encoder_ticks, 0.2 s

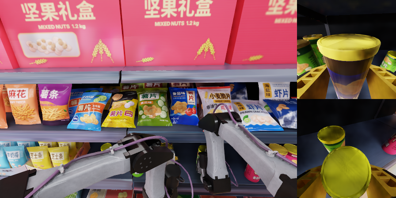R joints 9 179 64 83 30 17, 422 -295 -248, 80 -38 -47, -42 -91 1, 63. L joints -57 183 90 86 -58 -5, 388 -56 -165, 100 3 -6, 3 -100 -2, 68. Camera -132 -6 385, 91 5 -40, 4 -100 -2
2149,4086,2773,2987,2387,2239,63,1403,4126,3077,3021,1383,1995,68

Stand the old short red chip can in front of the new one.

2149,4092,2791,2996,2382,2233,52,1449,4154,3132,3033,1530,2027,57
